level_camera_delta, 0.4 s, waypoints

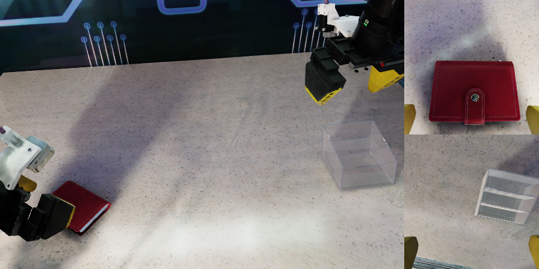R 220 305 441, -7 99 15, 95 2 32, 96. L -269 432 345, 38 72 58, 84 -1 -53, 96. Camera 495, -2 66 75, 100 4 0

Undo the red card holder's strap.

R503497493496500498500 L500497503501500500500
